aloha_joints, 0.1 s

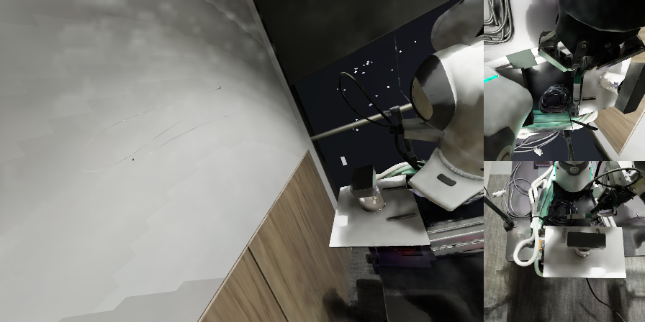R joints 40 1 14 -170 -47 131 13, 187 79 94, 22 -65 -73, 96 3 26, 18. Camera 238 599 437, 60 -78 -17, -76 -48 -45
[0.706, 0.017, 0.244, -2.962, -0.828, 2.288, 0.224, 0.20]

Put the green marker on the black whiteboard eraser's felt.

[0.708, -0.150, 0.226, -2.834, -0.489, 2.035, -0.028, 0.00]
